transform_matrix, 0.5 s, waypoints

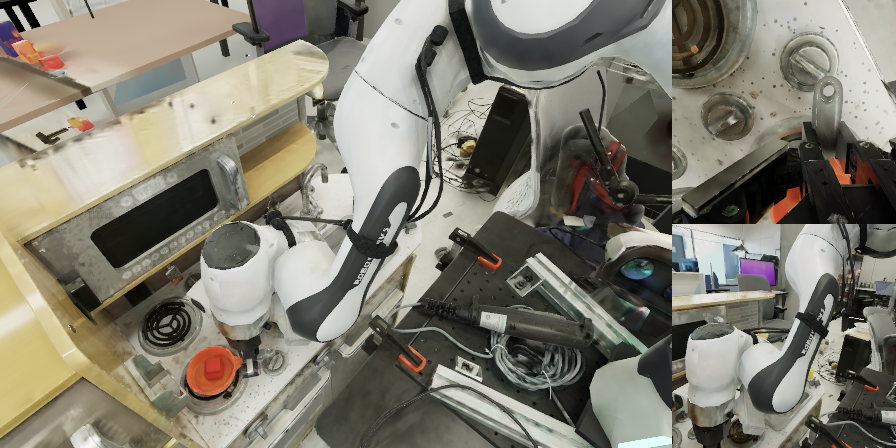R 507 312 69, 6 8 -99, -85 53 -1, 19. Camera 204 388 755, 46 -47 -75, -71 -70 0
matrix: -0.522 -0.850 0.063 0.507 -0.847 0.526 0.081 0.312 -0.102 -0.011 -0.995 0.069; gripper: 0.019

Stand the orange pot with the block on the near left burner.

matrix: -0.532 -0.845 0.053 0.512 -0.840 0.535 0.089 0.318 -0.104 0.003 -0.995 0.051; gripper: 0.000
